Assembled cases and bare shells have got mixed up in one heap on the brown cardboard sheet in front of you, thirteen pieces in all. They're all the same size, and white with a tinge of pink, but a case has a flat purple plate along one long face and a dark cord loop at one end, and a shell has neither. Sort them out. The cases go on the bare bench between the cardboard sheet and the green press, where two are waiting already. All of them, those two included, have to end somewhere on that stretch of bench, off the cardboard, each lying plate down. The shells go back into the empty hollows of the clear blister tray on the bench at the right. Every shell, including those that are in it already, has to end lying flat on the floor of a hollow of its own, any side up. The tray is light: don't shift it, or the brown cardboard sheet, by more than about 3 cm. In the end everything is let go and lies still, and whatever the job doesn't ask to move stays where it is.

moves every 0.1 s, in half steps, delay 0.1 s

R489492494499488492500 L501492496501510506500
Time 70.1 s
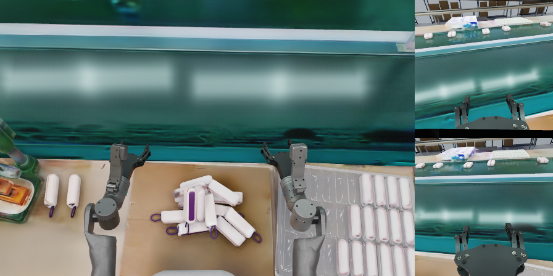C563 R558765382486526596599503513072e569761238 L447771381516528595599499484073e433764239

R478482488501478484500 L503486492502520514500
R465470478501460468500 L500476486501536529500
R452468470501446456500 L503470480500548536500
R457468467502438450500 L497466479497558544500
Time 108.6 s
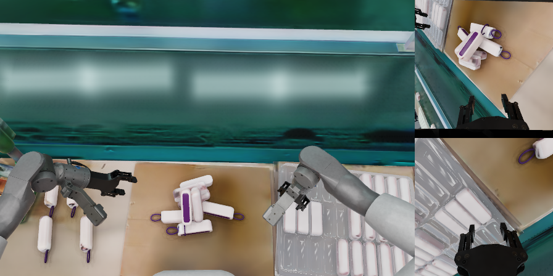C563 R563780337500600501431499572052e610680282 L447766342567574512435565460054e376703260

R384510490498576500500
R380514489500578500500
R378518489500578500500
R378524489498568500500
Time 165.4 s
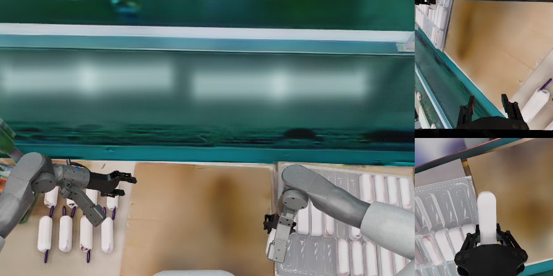C563 R556779311496598483402500522028e612678279 L446767342567573513436566460054e376700260

R553528470500486500490
R523520485500494500490
R506508491
hold
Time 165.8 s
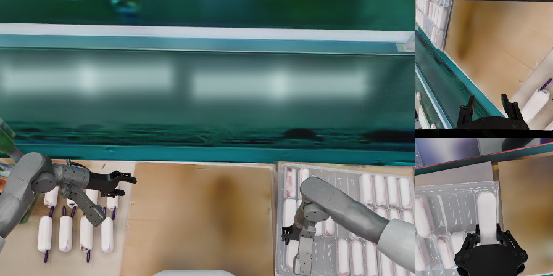C563 R566783306498598483401500513028e618680271 L446767342567573513436566460054e376700260

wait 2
R500512500500498502490
R502526500502496502490
R504530499
R503528496
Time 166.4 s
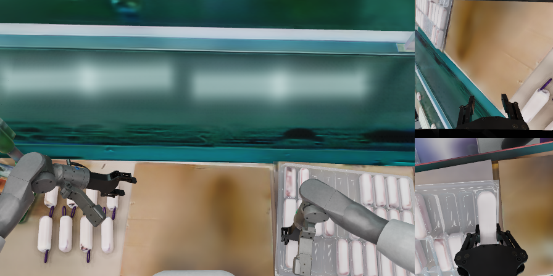C563 R566786306497599483401499511028e618681271 L446767342567573513436566460054e376700260

R500526500
R500526498
R502516498498500498514e502518500
R502506498498500498512e505516497
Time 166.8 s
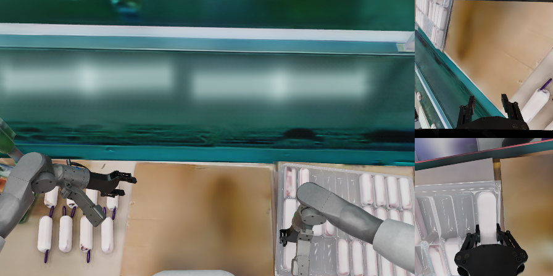C563 R566791306498599483401499511028e618683273 L446767342567573513436566460054e376700260

R498482500500500500510
R500460498
R485430504502500500533
R473410506502500500533
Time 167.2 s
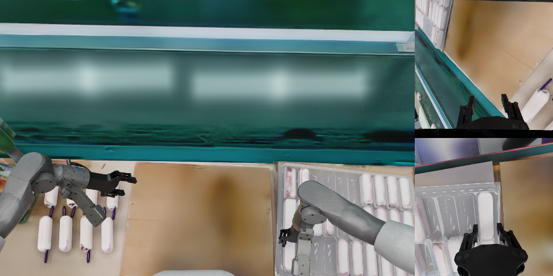C563 R565786305498598482401500512044e618683271 L446767342567573513436566460054e376700260

R452408509504498501522
R438418508504498501506
R442442505e469446531
R454464507e467446529
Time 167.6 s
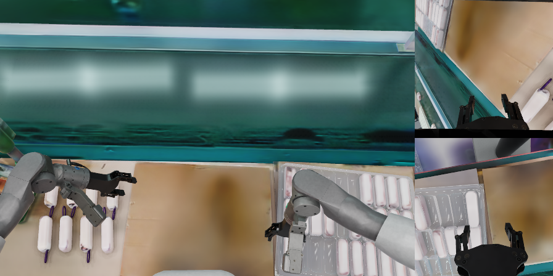C563 R555770305497598482401499512071e617677273 L446767342567573513436566460054e376700260

R481482505
R496494501
hold
hold
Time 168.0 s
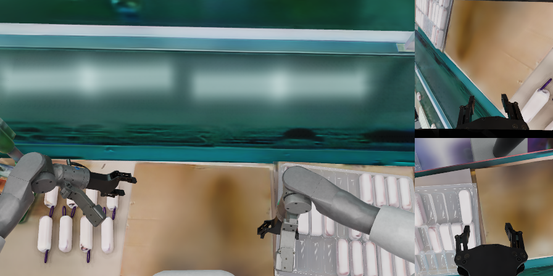C563 R551766306497599483401499511071e613671276 L446767342567573513436566460054e376700260

hold
hold
hold
hold
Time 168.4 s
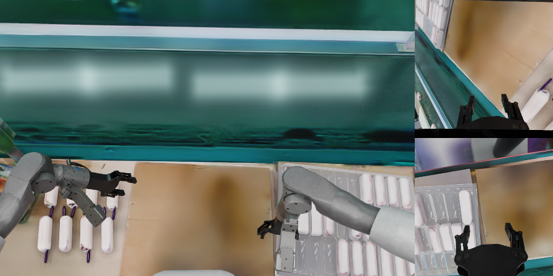C563 R551766306498599483401499511071e613671276 L446767342567573513436566460054e376700260

hold
hold
hold
hold
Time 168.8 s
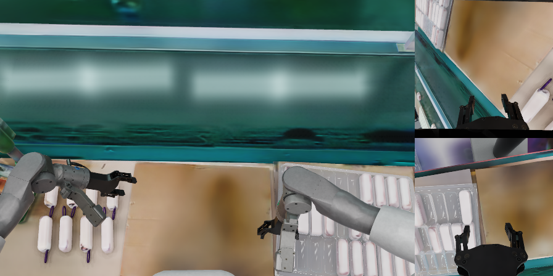C563 R551766306498599483401499511071e613671276 L446767342567573513436566460054e376700260

hold
hold
hold
hold
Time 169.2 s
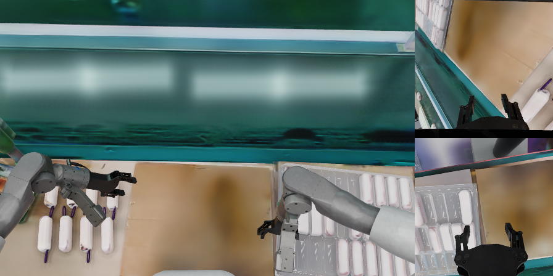C563 R551766306498599483401500511071e613671276 L446767342567573513436566460054e376700260

done
